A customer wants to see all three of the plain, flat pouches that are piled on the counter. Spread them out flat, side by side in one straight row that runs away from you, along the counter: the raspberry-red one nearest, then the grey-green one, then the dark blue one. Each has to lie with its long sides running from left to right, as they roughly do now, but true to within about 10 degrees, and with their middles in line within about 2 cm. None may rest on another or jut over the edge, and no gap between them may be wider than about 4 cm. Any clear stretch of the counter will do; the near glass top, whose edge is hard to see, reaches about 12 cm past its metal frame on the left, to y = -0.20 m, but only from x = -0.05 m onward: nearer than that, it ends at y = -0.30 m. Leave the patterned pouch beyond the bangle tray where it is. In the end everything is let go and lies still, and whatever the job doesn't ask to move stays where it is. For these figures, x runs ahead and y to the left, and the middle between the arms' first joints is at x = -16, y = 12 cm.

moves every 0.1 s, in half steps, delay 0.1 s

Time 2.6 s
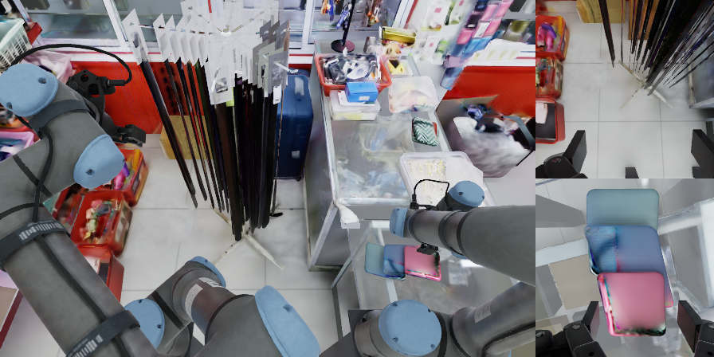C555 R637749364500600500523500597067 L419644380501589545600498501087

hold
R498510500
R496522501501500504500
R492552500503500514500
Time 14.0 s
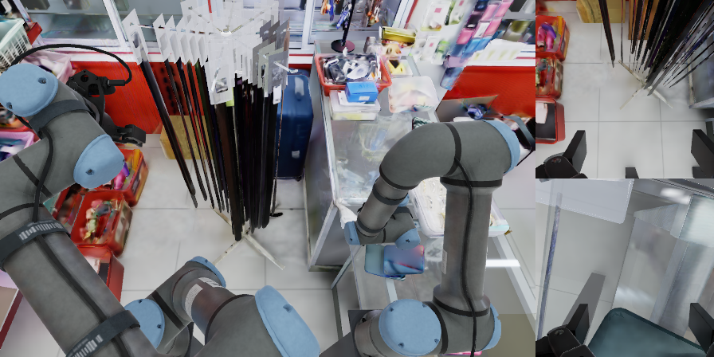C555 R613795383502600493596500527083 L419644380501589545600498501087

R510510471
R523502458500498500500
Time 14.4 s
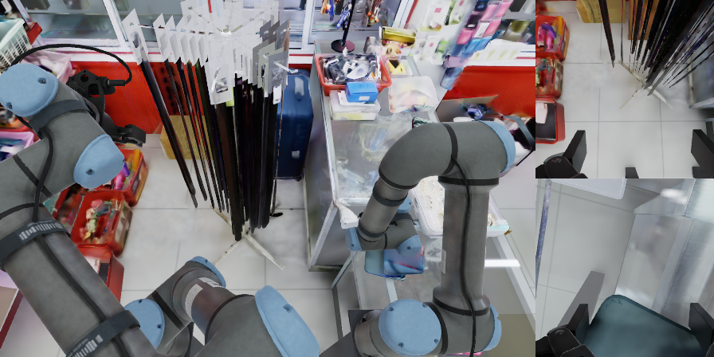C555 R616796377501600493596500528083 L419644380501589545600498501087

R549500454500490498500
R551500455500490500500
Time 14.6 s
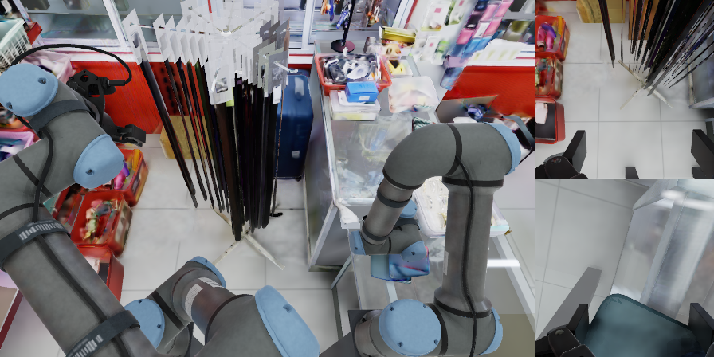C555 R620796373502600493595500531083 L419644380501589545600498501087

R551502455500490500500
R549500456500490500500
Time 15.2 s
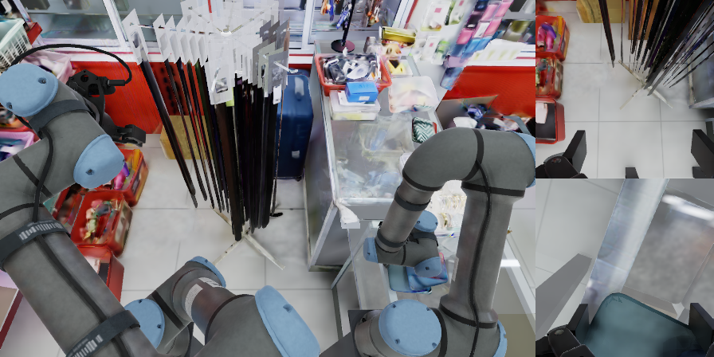C555 R634796362503600494592500540083 L419644380501589545600498501087

R554500459498490500500
R554500459500490500500
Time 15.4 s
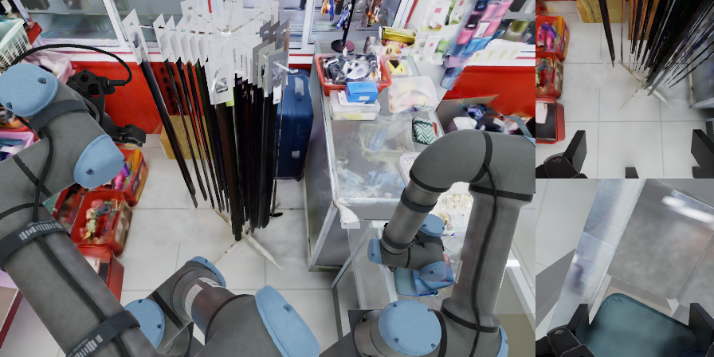C555 R638796358502600493590501543083 L419644380501589545600498501087

R555498462502490500500
R555500462500490500500
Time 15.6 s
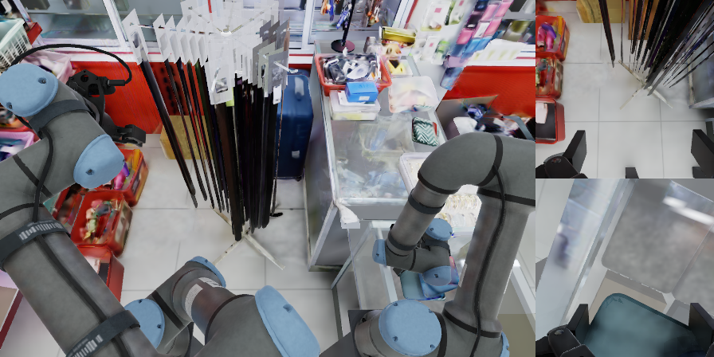C555 R643796355503600494589500546083 L419644380501589545600498501087

R555500462498490499500
R558500468500492498500
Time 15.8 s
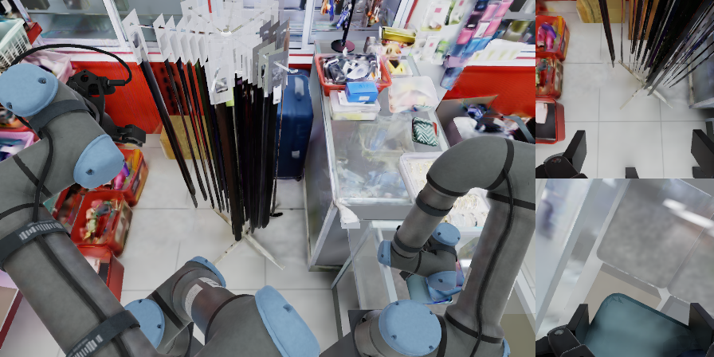C555 R648796351503600493587501549083 L419644380501589545600498501087

R559498470
R548498478
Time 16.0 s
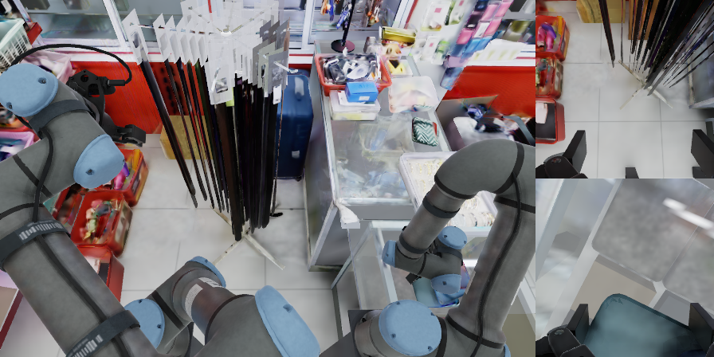C555 R653796348504600494586500551083 L419644380501589545600498501087

R535500483
R519500492
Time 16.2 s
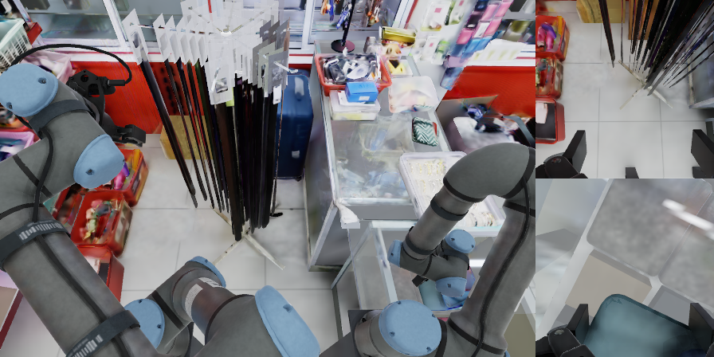C555 R657796346504600494586500551083 L419644380501589545600498501087

R509500496
hold
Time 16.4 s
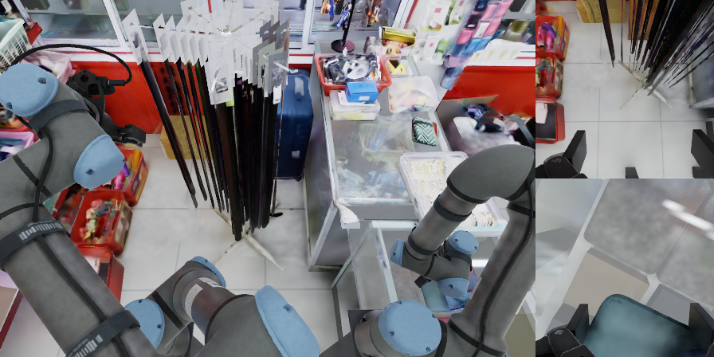C555 R658796346504600494586500551083 L419644380501589545600498501087

hold
R499490504
R496482507
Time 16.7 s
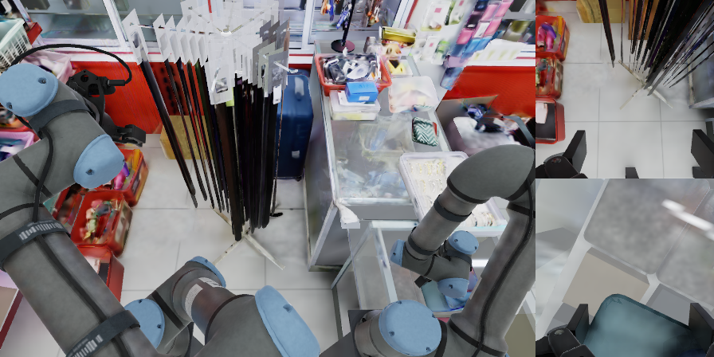C555 R658796346504600494586500550083 L419644380501589545600498501087

R496454509500500502500
R497434505502500501500
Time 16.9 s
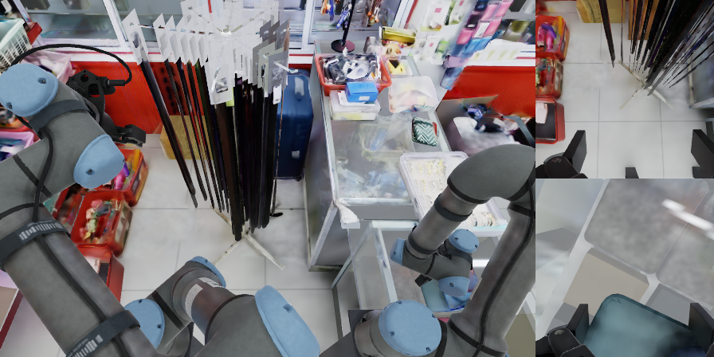C555 R657793347504600494586500550083 L419644380501589545600498501087

R506402501505500503500
R513388493505502503500
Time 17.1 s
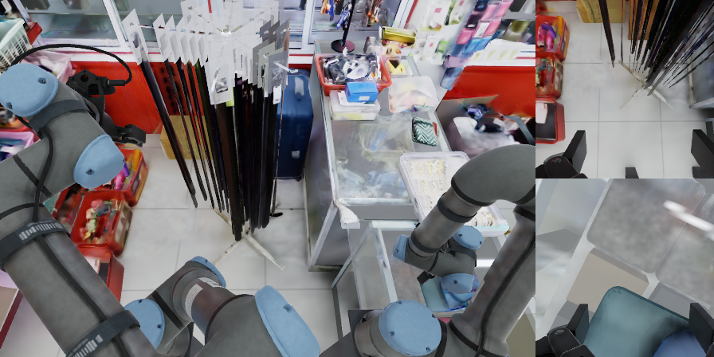C555 R657785347503600495586500550083 L419644380501589545600498501087

R544392475505508503500
R568410459504512501500
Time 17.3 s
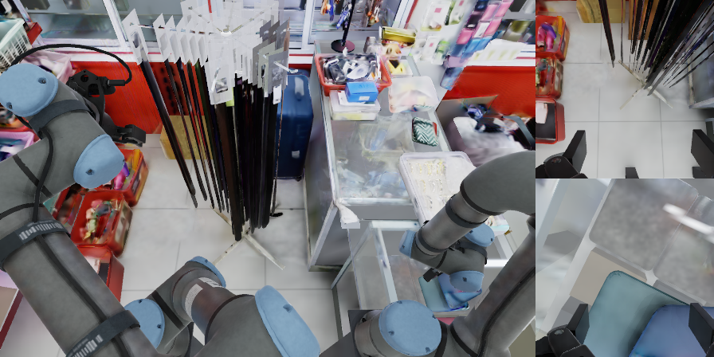C555 R660775346502600496587501549083 L419644380501589545600498501087

R599434440504518501500
R608442435504518501500
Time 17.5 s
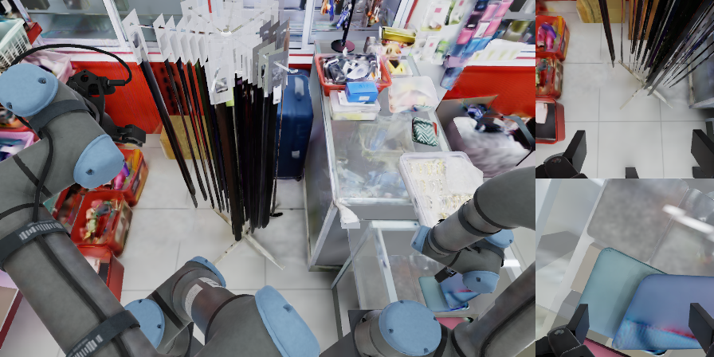C555 R668768341501600497589500545083 L419644380501589545600498501087

R601456439504518501500
R585462449504514501500
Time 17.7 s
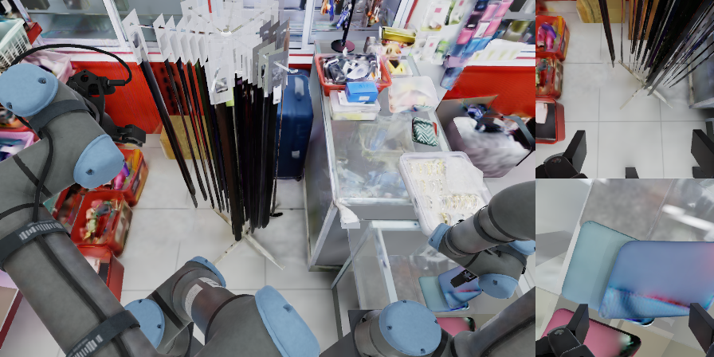C555 R678764335501600498592500539083 L419644380501589545600498501087

R556476466502510501500
R538482477502506501500
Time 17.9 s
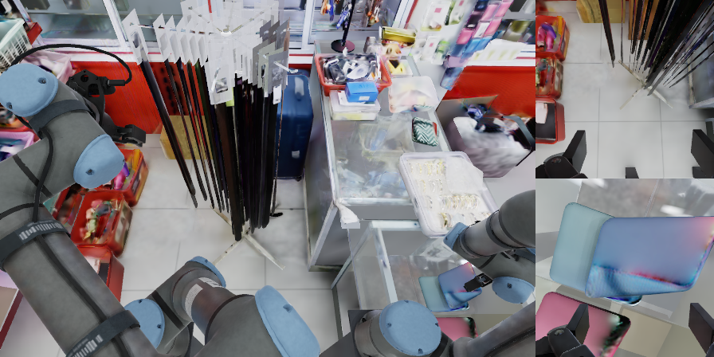C555 R684761331500600499593500536083 L419644380501589545600498501087

R514492490
R507494496
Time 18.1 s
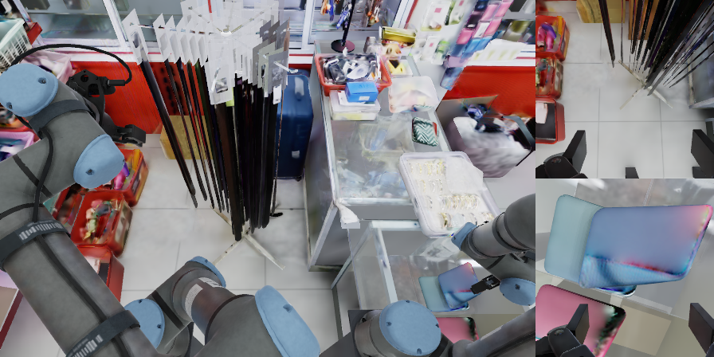C555 R686760329500600500594500535083 L419644380501589545600498501087

hold
hold
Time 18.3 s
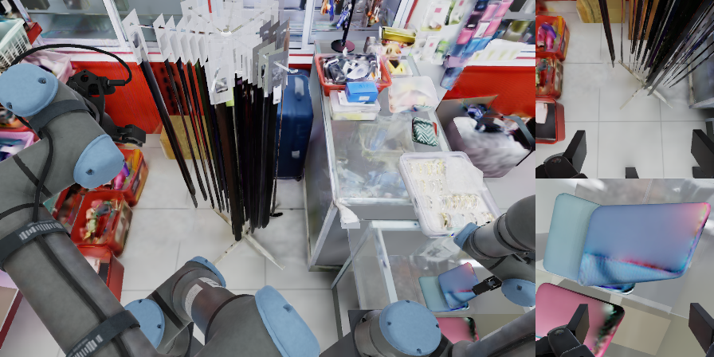C555 R686760329500600500594500535083 L419644380501589545600498501087

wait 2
R503508497496500499500
R506520492492500500500
R512546483482498502500
R518566473474496504500
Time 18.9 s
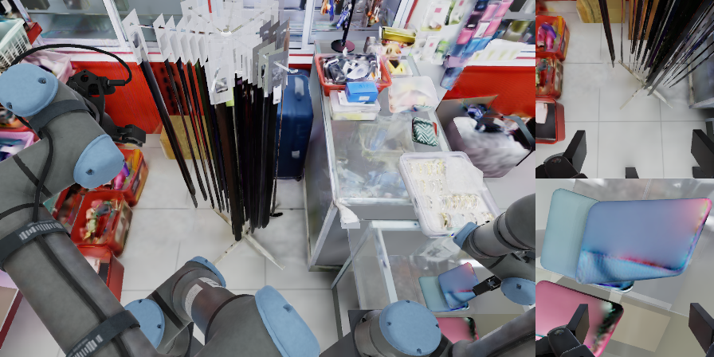C555 R687763328500600496594502535083 L419644380501589545600498501087

R525594465465492506500
R527610459459492508500
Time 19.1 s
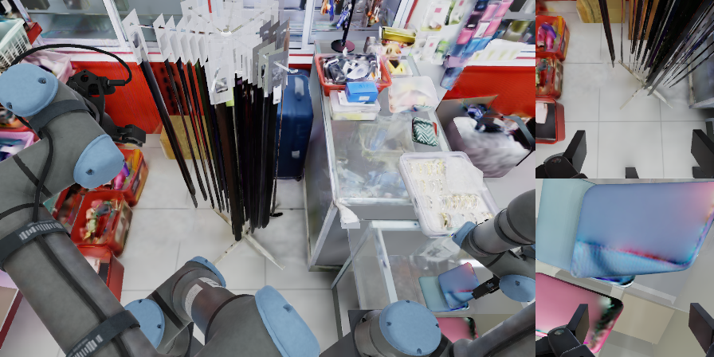C555 R689771325498599485593507536083 L419644380501589545600498501087

R521608468469494507500
R512594481481496505500
